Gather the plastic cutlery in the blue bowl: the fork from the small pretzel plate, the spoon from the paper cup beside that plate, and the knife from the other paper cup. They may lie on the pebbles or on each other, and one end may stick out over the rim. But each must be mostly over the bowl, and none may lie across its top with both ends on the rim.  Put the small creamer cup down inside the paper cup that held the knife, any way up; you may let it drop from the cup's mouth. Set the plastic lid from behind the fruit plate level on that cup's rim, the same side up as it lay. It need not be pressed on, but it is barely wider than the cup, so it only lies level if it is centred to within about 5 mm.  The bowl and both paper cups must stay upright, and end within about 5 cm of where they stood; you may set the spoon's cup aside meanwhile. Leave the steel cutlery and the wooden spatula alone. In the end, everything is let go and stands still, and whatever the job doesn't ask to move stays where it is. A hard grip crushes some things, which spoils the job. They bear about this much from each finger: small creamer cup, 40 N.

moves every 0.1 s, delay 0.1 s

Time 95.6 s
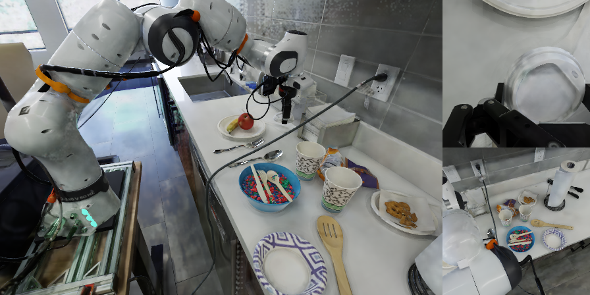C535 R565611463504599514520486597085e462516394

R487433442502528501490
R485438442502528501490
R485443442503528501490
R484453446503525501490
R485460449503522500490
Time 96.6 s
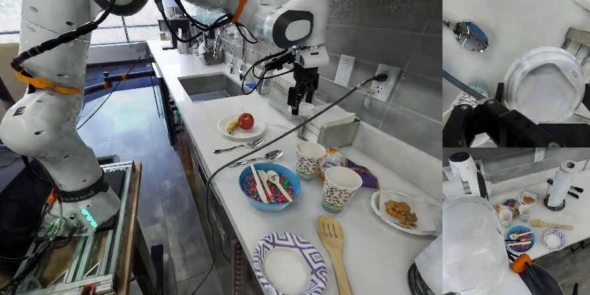C535 R567585423511599507572487568085e448493380

R489483468504513499490
R490485466504514498490
R491487460504516498490
R492487469504513498490
R493488467504513497490
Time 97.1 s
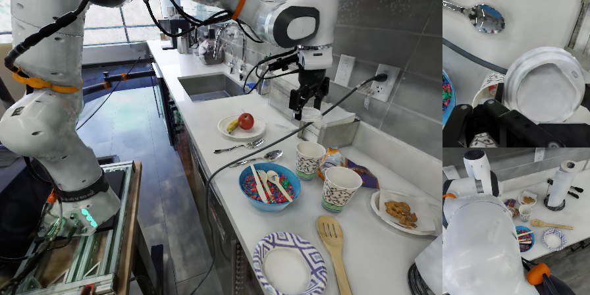C535 R567583407511599504584488553085e445490376

R494488468504514497490
R494489467504514497490
R494488471504512497490
R494495479504509497490
R494500488504506497490
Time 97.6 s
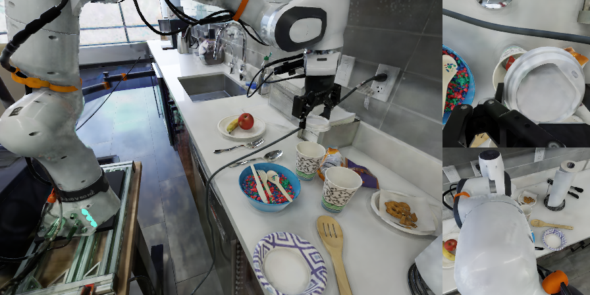C535 R567583393512599502591489539085e444488373

R494503495504504497490
R495503498504503497490
R496501499504502497490
R497500499504502497490
R498500499504502497490
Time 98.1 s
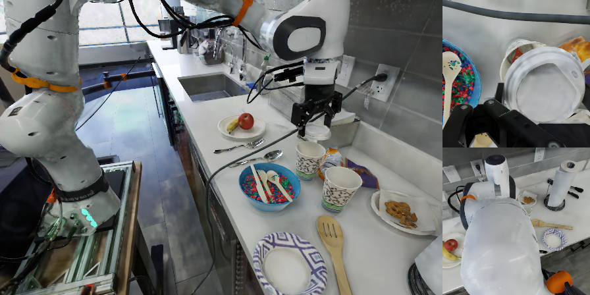C535 R566587389512599501593489534085e444488373

R499500499504502497490
R500500499504502496490
R501499501504501496490
R500497502504501497490
R500494504504501497490
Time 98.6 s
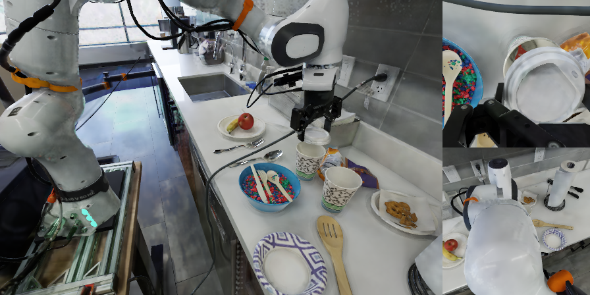C535 R566590387512599501594488533085e444488372

R501493504504500497490
R501492505504500497490
R501492504504500497490
R499493504503500497490
R497494503502499498490
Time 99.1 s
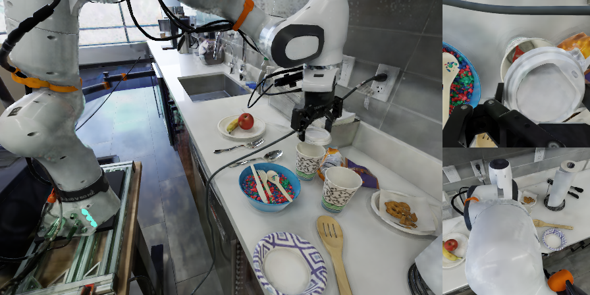C535 R567590387514599503594486531085e444488372

R496495502
R495496501
R497497500
R498499500
hold
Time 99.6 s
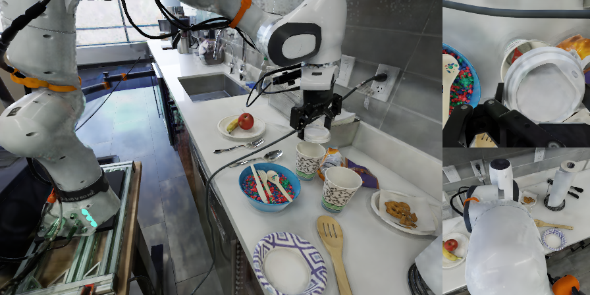C535 R566588388515599504594484532085e442487371

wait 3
R502501500
R502501500
R502501500
R502501500
R502501500
R502510500
R502518500
R502523500
R501524500
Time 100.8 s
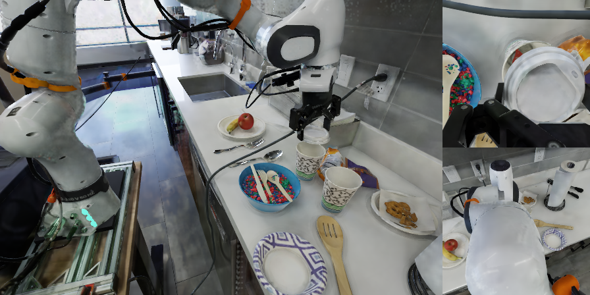C535 R565590388515599504593484532085e442487371

R501521500
R501517501
R501513501
R501510501
R501510501
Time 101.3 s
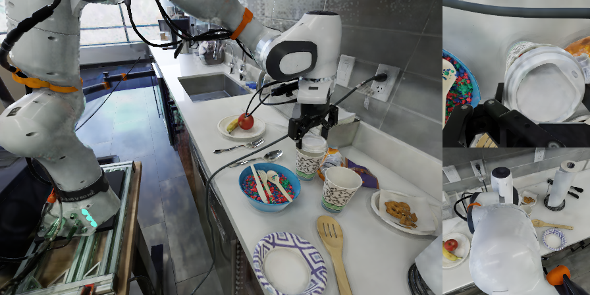C535 R566597388515599504594485532085e445489372

R501511501
R501511501
R501508501
R501506501
R500503501
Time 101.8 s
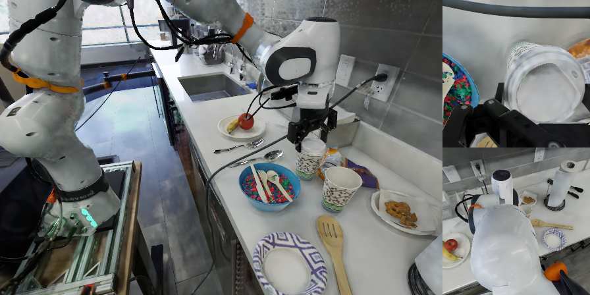C535 R566600388515599504594485532085e446489372

R500502501
R500502501
R500502501
hold
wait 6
R500499500500500500514
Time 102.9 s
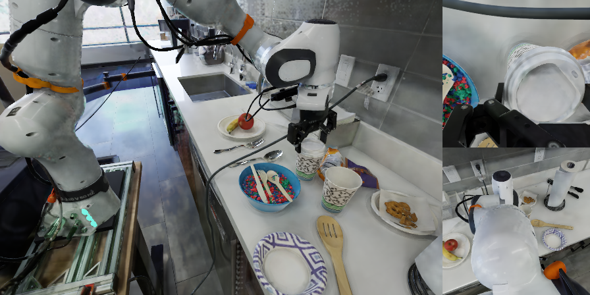C535 R566600388515599504593485532085e446490372

hold
hold
hold
R499494500
R498489499
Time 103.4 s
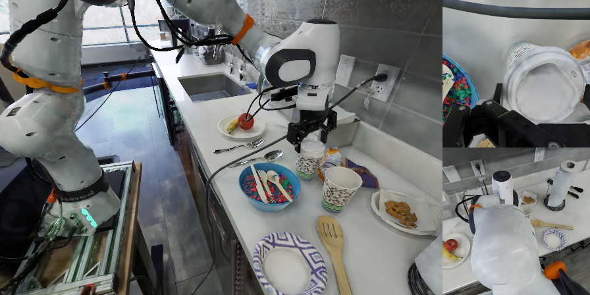C535 R566600388515599504593485532088e446489372

R494473498
R491458497
R481442493
R471433489
R473448489
R476468491
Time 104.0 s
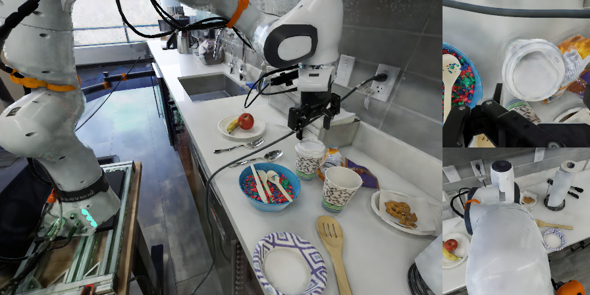C535 R564586387517598505593483532088e440485371

R482488493
R486500494499500503500
R489503495498500503500
R491501495
R494499496
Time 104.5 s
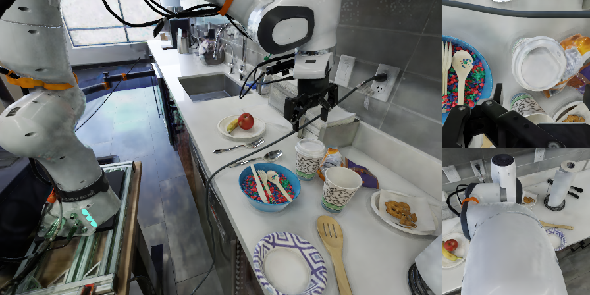C535 R560581386516599506593483532088e435482369

R496497496
R497496497
R498497498
R499498500
hold
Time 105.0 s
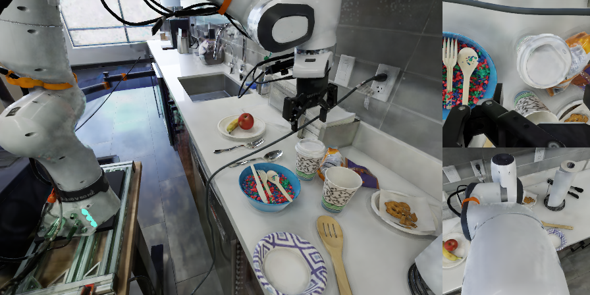C535 R559580385514599504593485532088e434482369

hold
hold
hold
hold
hold
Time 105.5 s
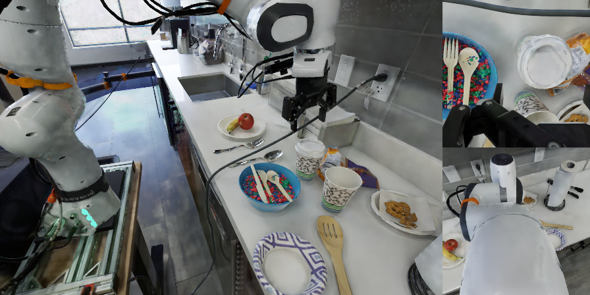C535 R559580385514599504593485532088e434482369

hold
hold
hold
hold
hold
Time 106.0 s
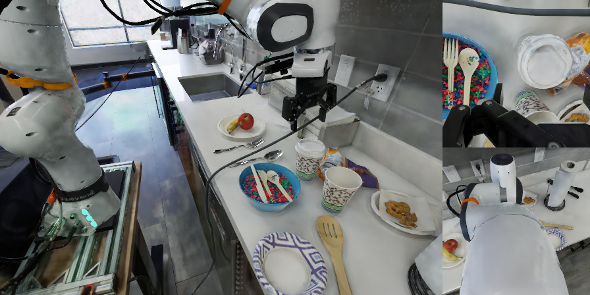C535 R559580385514599504594485532088e434482369

hold
hold
hold
hold
hold
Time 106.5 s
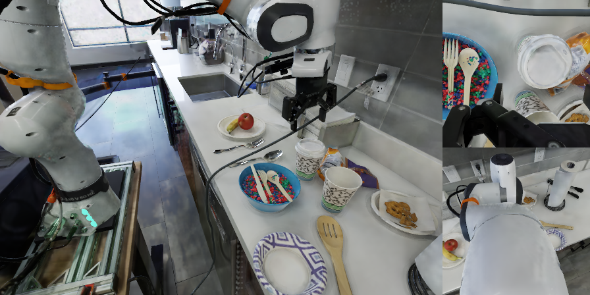C535 R559580385514599504594485532088e434482369

hold
hold
hold
hold
hold
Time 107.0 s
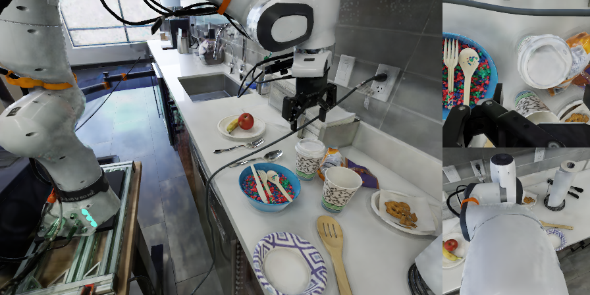C535 R559580385514599504594485532088e434482369

done
